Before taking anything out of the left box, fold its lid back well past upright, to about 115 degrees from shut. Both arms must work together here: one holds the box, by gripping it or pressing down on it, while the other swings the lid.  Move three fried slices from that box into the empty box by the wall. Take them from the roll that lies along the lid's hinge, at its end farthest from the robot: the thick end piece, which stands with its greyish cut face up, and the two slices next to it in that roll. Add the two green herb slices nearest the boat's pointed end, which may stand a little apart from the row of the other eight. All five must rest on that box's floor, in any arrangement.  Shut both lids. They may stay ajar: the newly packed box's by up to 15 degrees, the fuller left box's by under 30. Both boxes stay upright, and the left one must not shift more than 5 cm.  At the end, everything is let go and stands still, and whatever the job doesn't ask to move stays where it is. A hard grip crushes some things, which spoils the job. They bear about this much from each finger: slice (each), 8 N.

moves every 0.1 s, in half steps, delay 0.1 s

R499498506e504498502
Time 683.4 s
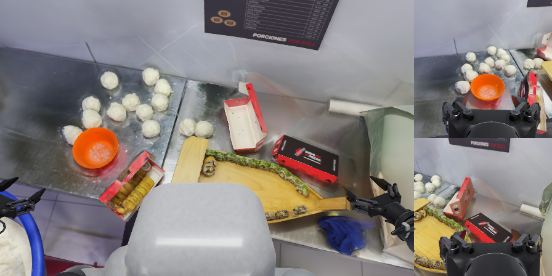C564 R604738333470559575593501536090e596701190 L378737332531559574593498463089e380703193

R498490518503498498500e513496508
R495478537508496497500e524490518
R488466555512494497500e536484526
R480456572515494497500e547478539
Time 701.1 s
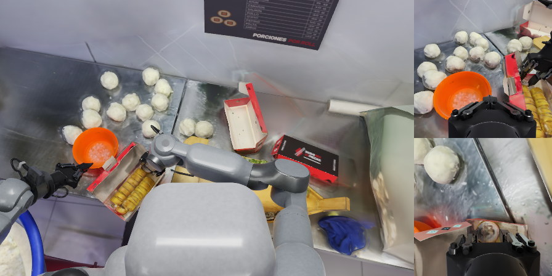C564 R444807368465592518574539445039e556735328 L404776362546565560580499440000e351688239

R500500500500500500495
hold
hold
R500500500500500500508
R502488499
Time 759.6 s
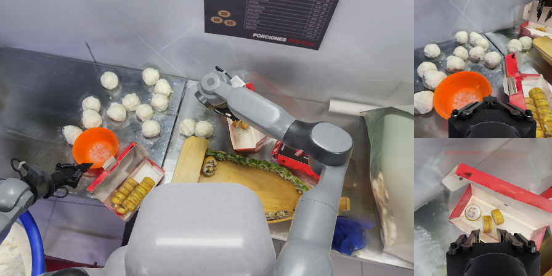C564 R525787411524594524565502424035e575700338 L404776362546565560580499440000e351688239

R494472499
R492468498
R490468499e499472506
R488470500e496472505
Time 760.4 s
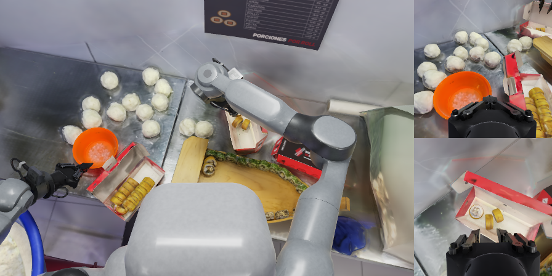C564 R522776410524594524564503424035e574694339 L404776362546565560580499440000e351688239

R500494500
hold
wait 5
R501500487498496501500
R504498476496490501500
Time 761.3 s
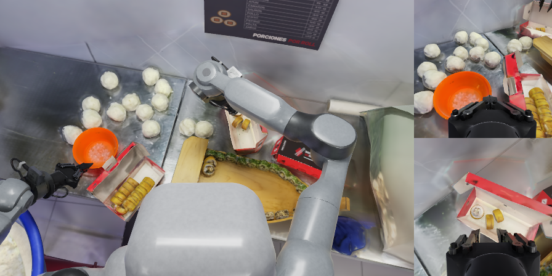C564 R522775410524594524565503424035e574692339 L404776362546565560580499440000e351688239

R508498471497488499500
R509496473497488499500
R508498471497486499500
R508498476498488501500
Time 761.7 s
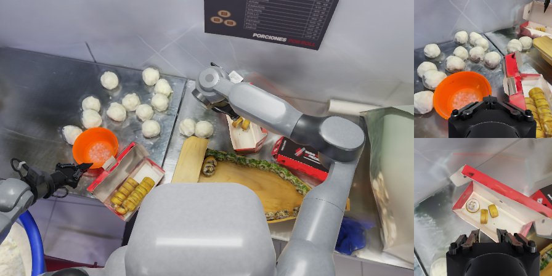C564 R522774404522595523571501430035e579691338 L404776362546565560580499440000e351688239

R508498476498490501500
R507498474497490499500
R506496472497488499500
R506496472497486499500
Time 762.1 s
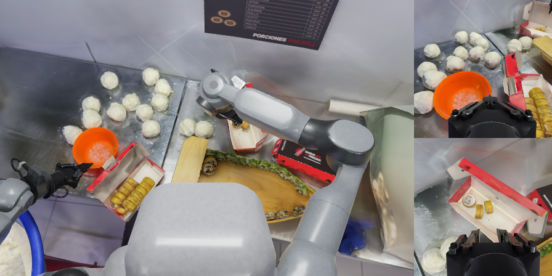C564 R523774399520595523577500436035e583690335 L404776362546565560580499440000e351688239

R509498473498486501500
R507498474498490501500
R507498474496490501500
R507498474496488501500
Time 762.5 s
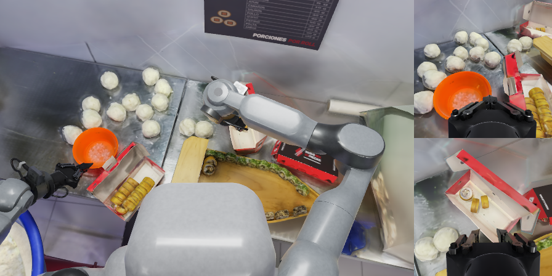C564 R524773393518596523582498443035e588690333 L404776362546565560580499440000e351688239

R507496474498488501500e521484489
R506496472498488501500e520480487
R510496475497488499500
R507496474497488499500
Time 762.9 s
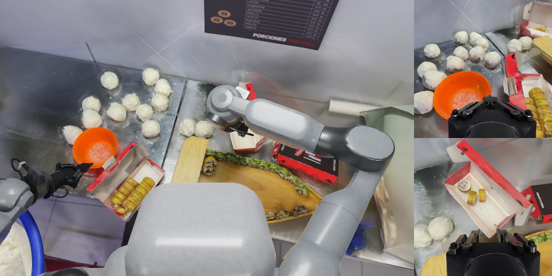C564 R525773387515596522587497451035e592688331 L404776362546565560580499440000e351688239

R505498485500494500500
R506498484500494500500
R510500479498490501500
R512498475498488501500
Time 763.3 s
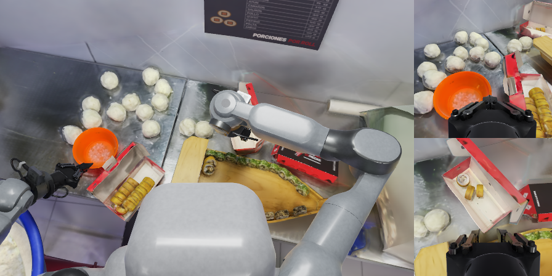C564 R526772382514597522590496457035e595687328 L404776362546565560580499440000e351688239

R514498474497488499500e522482483
R511498473496488501500e521480484
R512496475498488501500
R509498485500494500500
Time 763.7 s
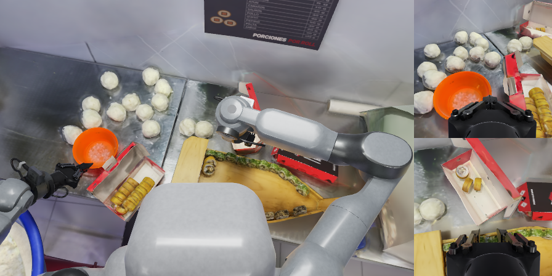C564 R529772377512597520594495465035e599685325 L404776362546565560580499440000e351688239

R512500485498492501500
R515500483498488501500
R520500480497488499500
R520500480497488499500e522480479
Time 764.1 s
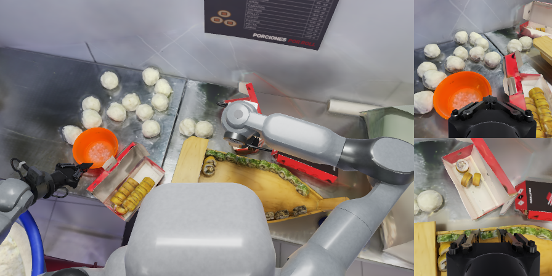C564 R531772373511597520596495472035e603684322 L404776362546565560580499440000e351688239

R520498480498488501500e522476476
R516496485498490501500
R517498486498490501500
R521500484496486501500
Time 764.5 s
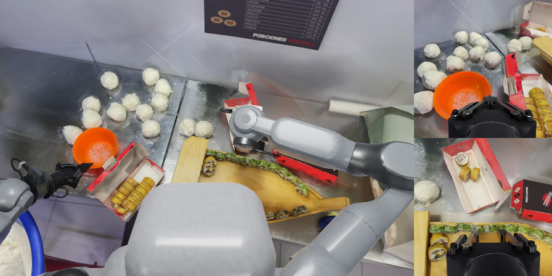C564 R535772369509598519598495481035e607681318 L404776362546565560580499440000e351688239

R525502484496484501500
R523500485498486501500
R520500487498490501500e515478479
R521500489497490499500e515474479
